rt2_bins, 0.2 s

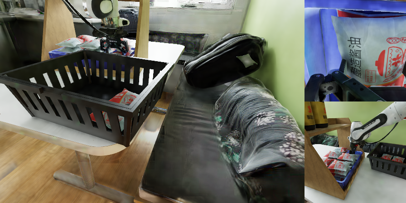R 790 189 70, 13 9 -99, -54 84 0, 87. Camera 248 -528 323, 67 54 -51, 65 -76 4

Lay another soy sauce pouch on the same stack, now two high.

0 123 125 148 129 129 110 1
